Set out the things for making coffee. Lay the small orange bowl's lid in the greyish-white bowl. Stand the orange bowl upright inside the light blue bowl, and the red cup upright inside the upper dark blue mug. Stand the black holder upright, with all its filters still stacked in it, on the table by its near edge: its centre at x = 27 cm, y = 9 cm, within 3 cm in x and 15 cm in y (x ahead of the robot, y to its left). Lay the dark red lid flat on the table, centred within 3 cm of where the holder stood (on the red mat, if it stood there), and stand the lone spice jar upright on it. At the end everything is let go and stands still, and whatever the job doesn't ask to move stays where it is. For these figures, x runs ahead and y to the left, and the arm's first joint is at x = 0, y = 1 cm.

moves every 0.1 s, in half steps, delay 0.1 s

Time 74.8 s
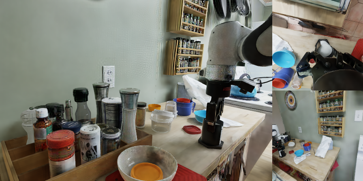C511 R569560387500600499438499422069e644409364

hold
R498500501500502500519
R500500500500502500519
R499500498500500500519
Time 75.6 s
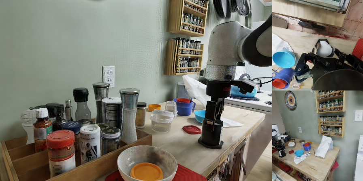C511 R569560387500600499437499422088e645409363

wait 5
R500474500
R500448500
R501424507502504499500
R501404514503506500500
R499416531507520505500
R497434544511534507500
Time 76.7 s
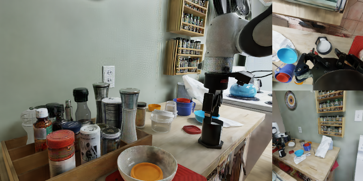C511 R567552389500600500435500424088e650409360

R497464554513544507500
R499486562515548506500
R495504568517548505500
R489514570518548506500
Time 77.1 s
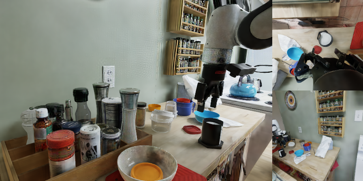C511 R565546396496600507420501440088e653410355

R487530564516548507500
R484540557516548507500
R489534537509534505500
R490534523507526505500
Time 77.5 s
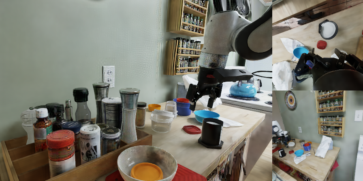C511 R563550406495598518408502462088e646410355

R490530516507522505500
R491532517508522504500
R493534516507522505500
R494526512504516502500
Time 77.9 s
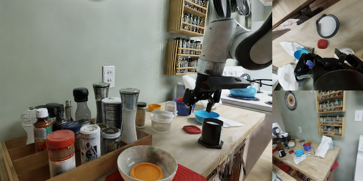C511 R562554409495597523403501474088e640410359

R495524509501510502500
R495520507
R495518507
R497520505
